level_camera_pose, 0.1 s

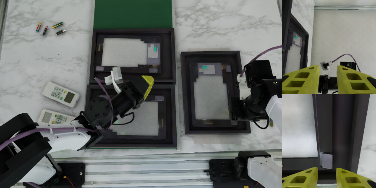R 296 792 176, 0 100 0, 100 0 -2, 22. L 11 692 260, 76 3 65, 2 -100 1, 20. Camera 856, -2 95 30, 100 3 0
R574698294500600500600500498022 L503673315576503565502400501020

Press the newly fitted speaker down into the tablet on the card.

R574701294500600500600500502022
